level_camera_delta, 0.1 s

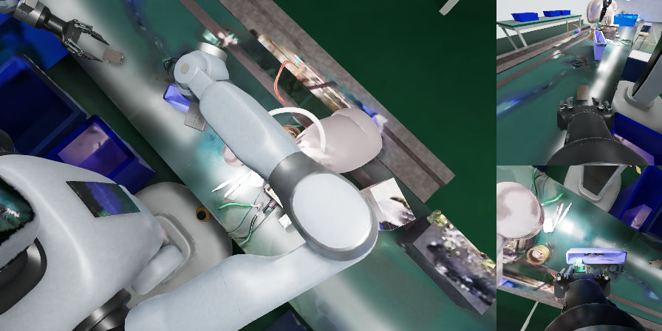R -62 843 330, 9 97 21, -93 0 37, 32. L -480 982 570, 69 69 -20, -28 0 -96, 61. Camera 1010, 0 98 19, 100 0 0

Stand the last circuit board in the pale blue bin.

R500501500500500500483 L509509496500500500495
